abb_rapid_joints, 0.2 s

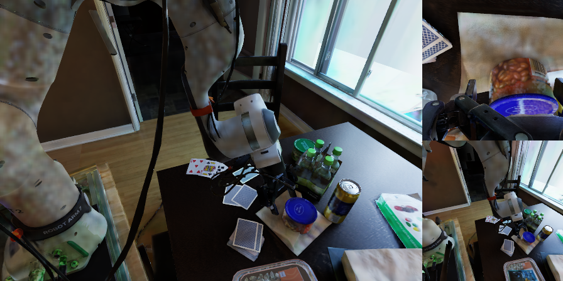R joints 1 37 -16 -122 -66 156 132, 532 -204 54, 7 -54 -84, 99 15 -2, 88. Camera 155 -425 624, 39 67 -63, 85 -53 -3
MoveAbsJ [1.3,36.6,-16.5,-122.5,-65.6,155.7,132.4], vmax, fine, tool0;
g_MoveTo 87.6;

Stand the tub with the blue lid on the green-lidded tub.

MoveAbsJ [-0.3,41.8,-17.5,-117.6,-66.3,158.6,132.7], vmax, fine, tool0;
g_MoveTo 87.3;
